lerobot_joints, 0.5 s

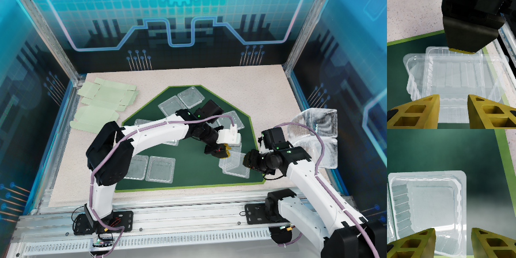R joints 8 48 27 -48 -10 30, 174 -248 58, 32 23 -92, -26 -91 -32, 31. L joints -55 116 90 -32 33 41, 209 -154 115, -20 -67 -72, -96 27 1, 25. Camera -136 -6 824, 53 -3 -85, -6 -100 0
{"right_j1.pos": 8.4, "right_j2.pos": 48.3, "right_j3.pos": 27.3, "right_j4.pos": -47.8, "right_j5.pos": -10.3, "right_j6.pos": 29.8, "right_grip.pos": 33, "left_j1.pos": -55.1, "left_j2.pos": 116.4, "left_j3.pos": 90.2, "left_j4.pos": -31.8, "left_j5.pos": 33.2, "left_j6.pos": 40.6, "left_grip.pos": 27}

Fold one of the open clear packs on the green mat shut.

{"right_j1.pos": -8.1, "right_j2.pos": 46.7, "right_j3.pos": 25.2, "right_j4.pos": -49.7, "right_j5.pos": -19.6, "right_j6.pos": 14.6, "right_grip.pos": 0, "left_j1.pos": -55.1, "left_j2.pos": 116.4, "left_j3.pos": 90.2, "left_j4.pos": -31.8, "left_j5.pos": 33.2, "left_j6.pos": 40.6, "left_grip.pos": 27}
